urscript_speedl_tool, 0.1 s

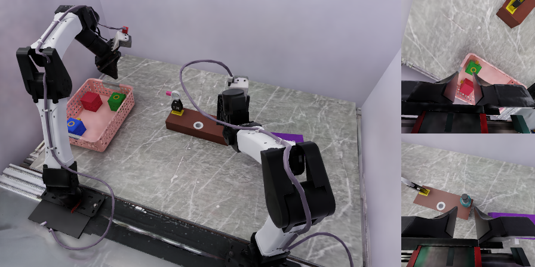R 96 656 609, 4 43 90, 100 1 -5, 45. L -326 638 810, 53 84 12, 23 0 -97, 39. Camera 799, 0 78 62, 100 1 0

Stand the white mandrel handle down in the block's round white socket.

speedl(in_tool([-0.004, 0.000, 0.018, -0.04, 0.02, 0.02]), a=5) # right
rq_move(125) # right
speedl(in_tool([0.000, 0.000, 0.000, 0.00, 0.00, 0.00]), a=5) # left
rq_move(140) # left
